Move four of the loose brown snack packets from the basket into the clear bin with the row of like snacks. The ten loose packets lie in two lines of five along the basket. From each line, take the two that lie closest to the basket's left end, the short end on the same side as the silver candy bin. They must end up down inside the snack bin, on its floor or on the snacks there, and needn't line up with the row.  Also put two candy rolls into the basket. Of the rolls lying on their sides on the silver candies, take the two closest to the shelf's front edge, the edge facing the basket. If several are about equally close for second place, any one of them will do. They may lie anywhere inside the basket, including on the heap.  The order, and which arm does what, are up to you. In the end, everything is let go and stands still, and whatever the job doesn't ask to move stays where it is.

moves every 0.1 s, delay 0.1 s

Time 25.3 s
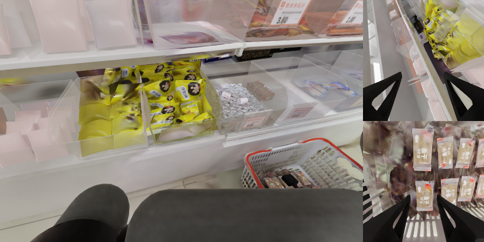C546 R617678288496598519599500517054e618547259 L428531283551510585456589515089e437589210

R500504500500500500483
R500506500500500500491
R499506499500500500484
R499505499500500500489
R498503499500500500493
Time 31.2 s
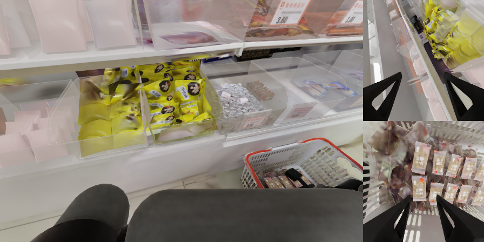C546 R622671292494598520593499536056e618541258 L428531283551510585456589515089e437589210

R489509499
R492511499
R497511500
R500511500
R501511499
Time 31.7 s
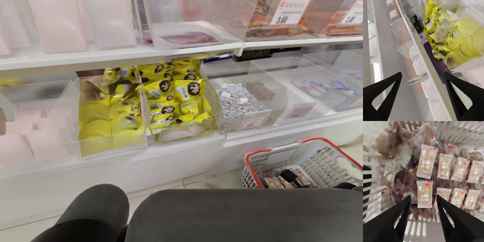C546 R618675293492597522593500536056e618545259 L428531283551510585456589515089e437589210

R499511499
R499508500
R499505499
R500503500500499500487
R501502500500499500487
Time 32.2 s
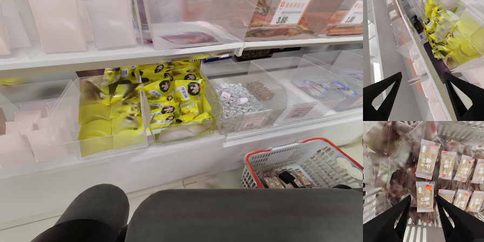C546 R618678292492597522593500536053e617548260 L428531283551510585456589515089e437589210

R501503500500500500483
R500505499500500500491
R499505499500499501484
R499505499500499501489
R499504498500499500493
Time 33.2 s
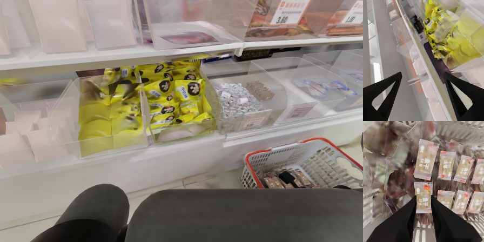C546 R618679293492597523594500535029e617549260 L428531283551510585456589515089e437589210

R500493500
R505497499
R505499497
R503499497
R503499498
R504499497
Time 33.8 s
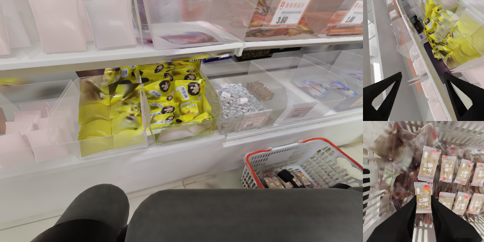C546 R617677294491597523593501536029e617547259 L428531283551510585456589515089e437589210

R503500499
R502500499
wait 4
R501489502501497500490
R503477504502495499490
R508458508504492498490
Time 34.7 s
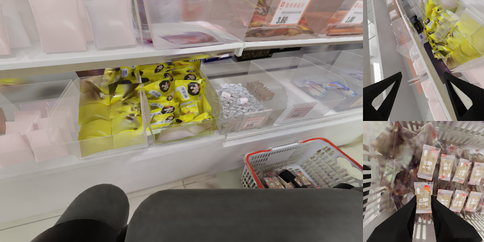C546 R617674293491597523592499539029e618543258 L428531283551510585456589515089e437589210

R510445511506489497490
R512436513507488496490
R513432514507487495490
R513430515507487495490
R513431516507487495490
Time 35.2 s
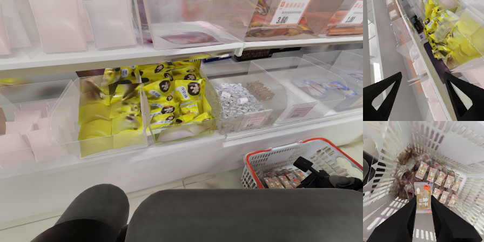C546 R621645298491595530581490557029e617521247 L428531283551510585456589515089e437589209

R512432518507487494490
R511433518507487494490
R510433521507486494490
R510431525508486494490
R507434528508486494490
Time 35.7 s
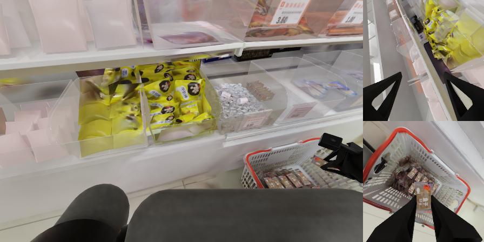C546 R626612306492593537563476574029e611505229 L428531283551510585456589515089e437589209

R506436530508486494490
R505439535508485493490
R504441538508484493490
R502449543508485493490
R503457546507486492490
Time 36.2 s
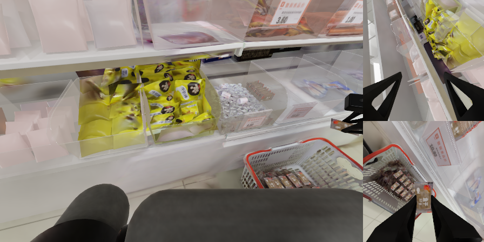C546 R630580322493588547539459582029e608501223 L428531283551510585456589515089e437589209

R495470552506485493490
R494478555506486494490
R493492555505488495490
R491504554503488495490
R489517555503489496490
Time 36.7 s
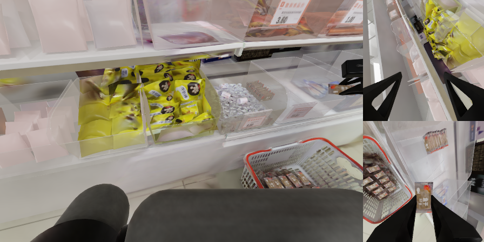C546 R633565346494583556517446582029e612503234 L428531283551510585456589515089e437589210

R488524557503490496490
R486533555502491497490
R484537552502492498490
R484542548502492498490
R483544546502492498490
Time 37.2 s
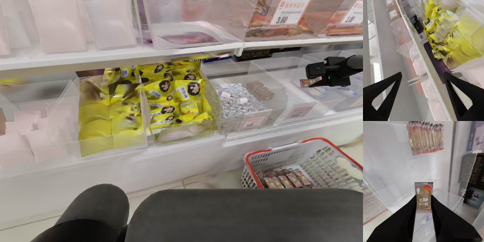C546 R631574372494580559500441581029e616515258 L428531283551510585456589515089e437589210

R482545541501493498490
R480545537500494499490
R482536527500495500490
R484528519500496500490
R490515510501497500518
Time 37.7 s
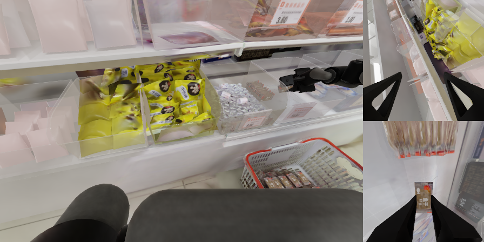C546 R626594392493580560488440579029e611533278 L428531283551510585456589515089e437589210

R494506504501498501518
R495503501500499501513
R497503501
R497503501
R497503501
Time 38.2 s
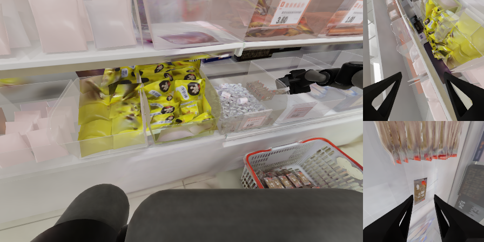C546 R625595394492579560487439578045e610535281 L428531283551510585456589515089e437589210

R497503501
R498503500
R499503500
R499502500
hold
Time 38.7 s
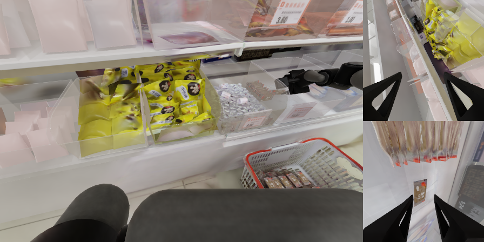C546 R624596394492579560487439578045e610534280 L428531283551510585456589515089e437589210

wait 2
R501491492500501501500
R503482484500502502500
R508468471500504503500
R515455464500507503500
R517451460500507502500
R516456459499507502500
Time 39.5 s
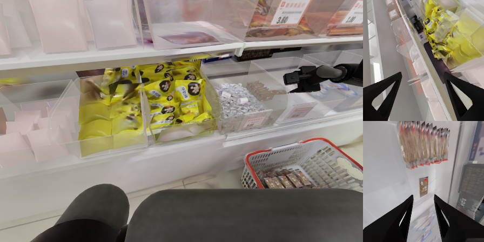C546 R624585383489579560494439579045e614524268 L428531283551510585456589515089e437589210

R515463454498507503500
R515465451497508504500
R515471450497509504500
R514476451497509504500
R512488447495510505500
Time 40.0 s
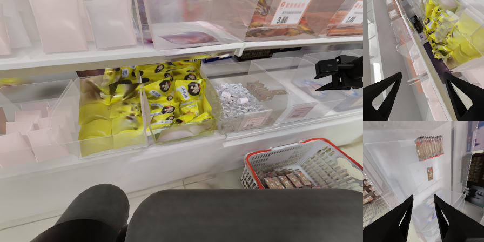C546 R628569360490582557508444582045e615509247 L428531283551510585456589515089e437589210

R513494444494511505500
R513509440493514506500
R512520438493516508500
R509535442493517508506
R508541448493518507506
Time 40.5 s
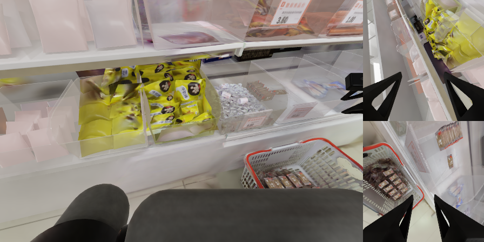C546 R632575331492587548532457584046e610502228 L428531283551510585456589515089e437589209

R505549456493517507506
R504555460493517508500
R502560464492517507500
R501561468492517506500
R500563473493516506500
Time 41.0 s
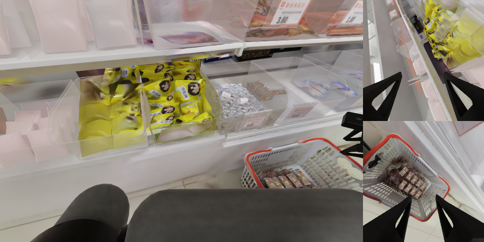C546 R635598312494592540558471576053e608502225 L428531283551510585456589515089e437589209

R497567476492516507500
R498568478492516506500
R495569480492516505500
R494571482492516505500
R493572482492515505500
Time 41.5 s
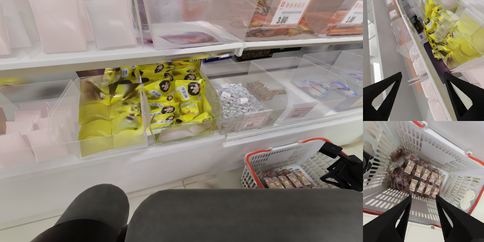C546 R635629301495595531580485558053e615512239 L428531283551510585456589515089e437589209

R493571484493515505500
R492571486493516505500
R493563492495514504500
R492557491495512503500
R494541493496509502500
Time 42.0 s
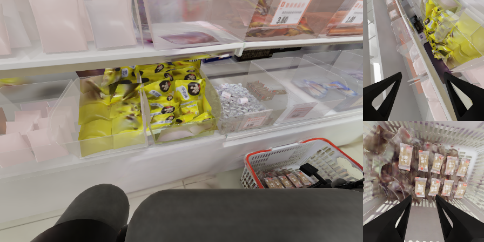C546 R633665293495598519594498533053e619536256 L428531283551510585456589515089e437589210

R495529495497506501500
R499514497498503500500
R501506498
hold
hold
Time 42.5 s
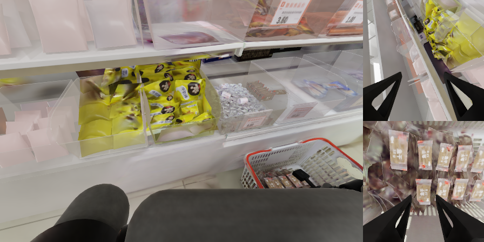C546 R632675291495599516596501527053e618545260 L428531283551510585456589515089e437589210

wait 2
R500504500
R500508500
R499510499501501500500
R498510499
R498510499
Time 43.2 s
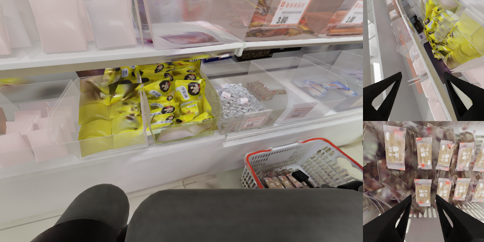C546 R632678291496599516597500526053e617548260 L428531283551510585456589515089e437589210

R498509501
R498506502
R499504502
R498503501500500500490
R498502501500500500490
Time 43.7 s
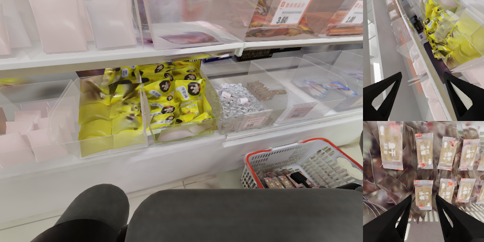C546 R632681291496599516597500525051e617550261 L428531283551510585456589515089e437589210

R499503501500500500484
R500505501500500500490
R500505500500500500484
R499504499500499501490
R498503499500499501493
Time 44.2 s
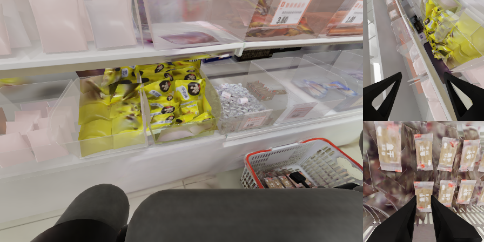C546 R632681291496599516597500525029e617551261 L428531283551510585456589515089e437589210

R499502499500500500493
R499499499500500500493
R498497499
R501493500
R500490501
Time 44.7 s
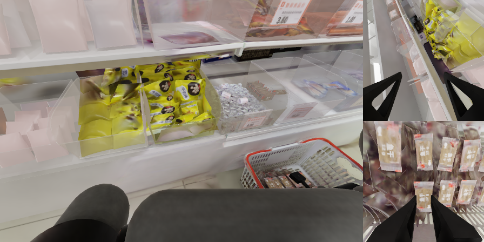C546 R632681291496599516597500525029e617551261 L428531283551510585456589515089e437589210

R500493501
R504495501
R504497501
R503498501
R503498501
R503498500
R502498500
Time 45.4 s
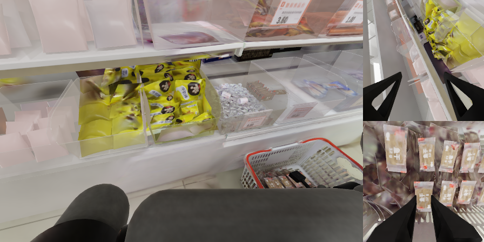C546 R631680292495599516597501525029e617549260 L428531283551510585456589515089e437589210

hold
hold
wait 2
R501488502501497500490
R502475504502494499490
R506454508504489498490
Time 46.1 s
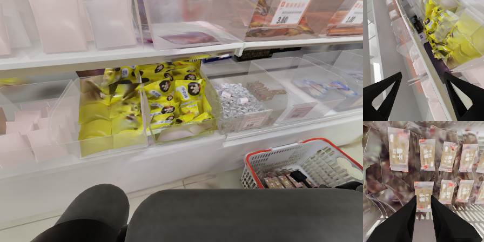C546 R630676292495598517596501527029e617545259 L428531283551510585456589515089e437589210

R507440511506486497490
R509430514507484496490
R509427516507483496490
R508427517506483496490
R507427517506484495490
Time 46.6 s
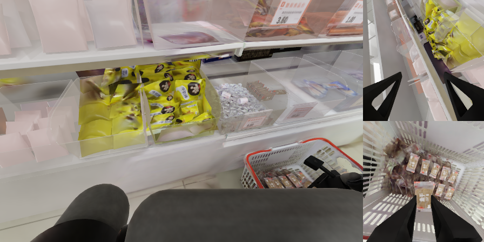C546 R632645297494597524586493551029e617522248 L428531283551510585456589515089e437589210

R506428518507484495490
R506429519507483495490
R506431523507483494490
R503429529508483494490
R500432532507483494490
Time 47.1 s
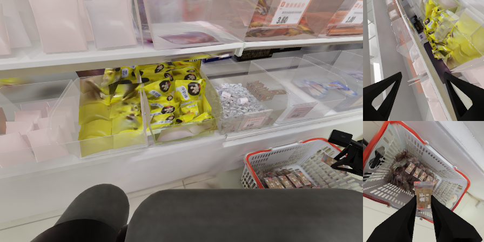C546 R634610306493594532566480572029e611505230 L428531283551510585456589515089e437589209

R501435532507483494490
R500439538507482493490
R499442541507481493490
R497451547507482493490
R495460551506483493490
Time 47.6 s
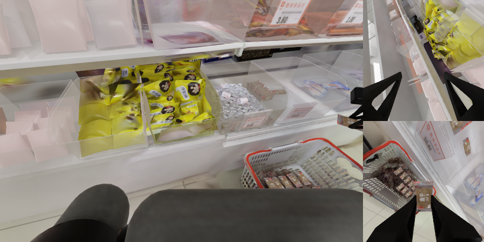C546 R635578325493590542540463584029e609502226 L428531283551510585456589515089e437589209

R490476555505483493490
R491486557505484493490
R490503555504486494490
R489516553503488495490
R488528554503489496490
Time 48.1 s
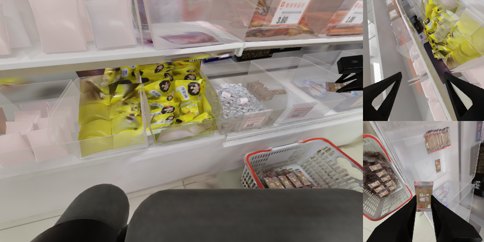C546 R633566352493586551513450586029e614506242 L428531283551510585456589515089e437589210

R487536555503489496490
R485544549501490496490
R484549545500491496490
R484550540500492497490
R484550536500492497490
